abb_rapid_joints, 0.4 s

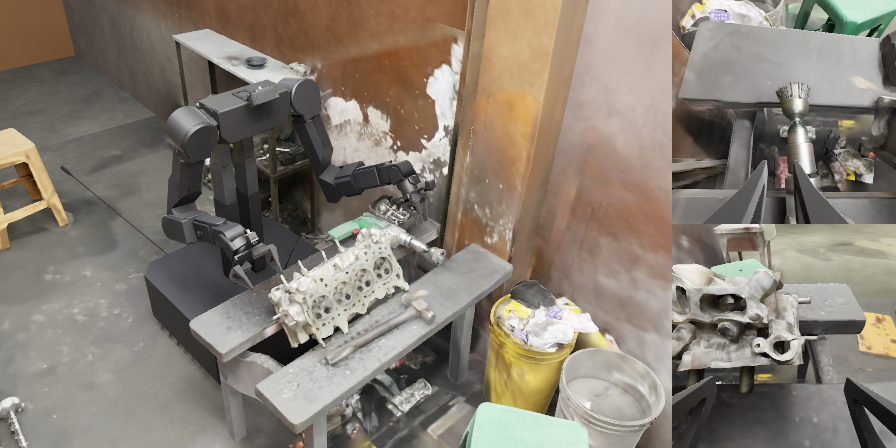R joints 14 5 -3 -123 -6 -1 41, 371 -232 117, 93 -1 -38, -2 -100 -2, 99. L joints 13 -15 14 103 23 -6 -77, 470 326 118, 68 -8 -73, 1 -99 12, 19. Camera 1494 -986 1219, -61 56 -56, 67 74 0
T_ROB_R: MoveAbsJ [13.7,4.9,-2.8,-122.7,-6.4,-1.3,41.4], vmax, fine, tool0;
T_ROB_R: g_MoveTo 99.3;
T_ROB_L: MoveAbsJ [13.2,-15.0,13.9,102.9,23.5,-5.6,-77.4], vmax, fine, tool0;
T_ROB_L: g_MoveTo 19.4;

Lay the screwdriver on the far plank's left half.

T_ROB_L: MoveAbsJ [-3.4,-20.1,18.5,119.1,24.6,-0.9,-80.5], vmax, fine, tool0;
T_ROB_L: g_MoveTo 20.4;
